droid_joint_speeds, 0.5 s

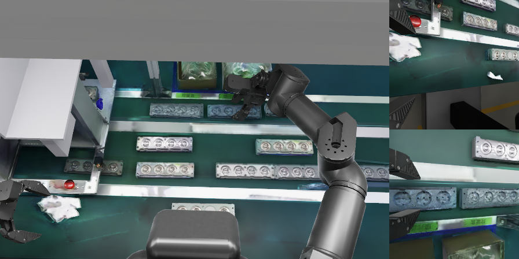R joints -89 -28 108 -55 -39 15 58, 626 -135 59, 9 34 -94, 100 0 9, 59. L joints 88 56 82 -118 26 -8 -86, 190 422 169, 0 -50 -87, -100 0 0, 108. Camera -7 -16 1155, 45 2 -90, 4 -100 -1

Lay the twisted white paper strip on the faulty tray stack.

[-0.22, -0.43, 0.00, -1.37, -0.35, 0.90, -0.62, 0.49, 0.00, 0.00, 0.00, 0.00, 0.00, 0.00, 0.00, 0.00]
